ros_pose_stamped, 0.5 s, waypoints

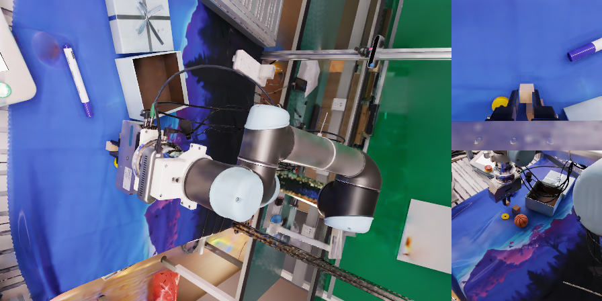R 678 46 39, 0 0 -100, 0 -100 0, 19. Camera 991 -52 579, -81 11 -58, -59 -17 79
pose: {position: {x: 0.6777, y: 0.0456, z: 0.0394}, orientation: {x: 1.000, y: 0.000, z: -0.002, w: 0.001}}
gripper: {position: 0.0188}

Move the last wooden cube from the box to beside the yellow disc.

pose: {position: {x: 0.6777, y: 0.0471, z: 0.0378}, orientation: {x: 1.000, y: 0.000, z: -0.002, w: 0.000}}
gripper: {position: 0.0104}
